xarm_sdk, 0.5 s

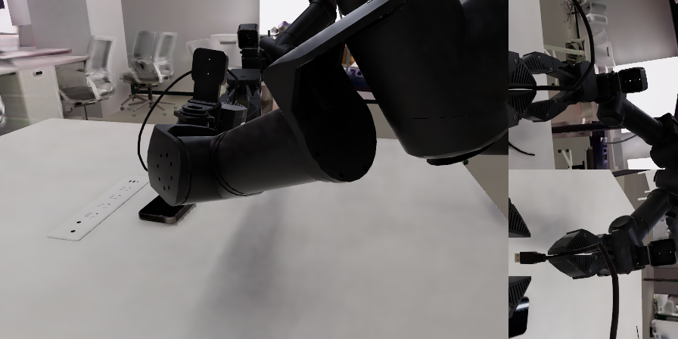R 446 -11 157, -9 93 -35, 100 9 -1, 41. L 440 34 189, 9 -99 -10, -99 -7 -15, 4. Camera 242 768 362, 19 -91 -37, -98 -21 0
right.set_servo_cartesian([445.5, -11.2, 157.4, -178.7, -69.4, 94.1])
right.set_gripper_position(327)
left.set_servo_cartesian([440.1, 34.3, 188.7, -123.8, -79.9, -141.5])
left.set_gripper_position(33)

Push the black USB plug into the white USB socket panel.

right.set_servo_cartesian([444.1, 9.9, 150.6, -178.6, -69.3, 94.7])
right.set_gripper_position(249)
left.set_servo_cartesian([440.4, 34.3, 188.7, -124.0, -79.9, -141.2])
left.set_gripper_position(0)
